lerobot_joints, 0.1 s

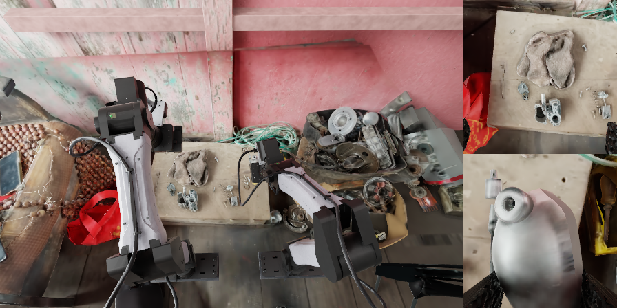R joints 17 78 41 -24 3 7, 307 -91 100, 49 8 -87, 15 -99 -1, 53. L joints 12 78 98 -84 6 10, 277 214 328, 44 -1 -90, 0 -100 1, 93. Camera -103 36 872, 53 -2 -85, -3 -100 1
{"right_j1.pos": 16.5, "right_j2.pos": 77.9, "right_j3.pos": 41.4, "right_j4.pos": -23.7, "right_j5.pos": 3.1, "right_j6.pos": 6.6, "right_grip.pos": 57, "left_j1.pos": 12.1, "left_j2.pos": 78.0, "left_j3.pos": 97.9, "left_j4.pos": -84.3, "left_j5.pos": 6.3, "left_j6.pos": 10.5, "left_grip.pos": 99}

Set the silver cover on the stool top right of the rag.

{"right_j1.pos": 20.9, "right_j2.pos": 85.4, "right_j3.pos": 46.5, "right_j4.pos": -16.0, "right_j5.pos": 5.4, "right_j6.pos": 11.2, "right_grip.pos": 13, "left_j1.pos": 12.1, "left_j2.pos": 78.0, "left_j3.pos": 97.9, "left_j4.pos": -84.3, "left_j5.pos": 6.3, "left_j6.pos": 10.5, "left_grip.pos": 100}
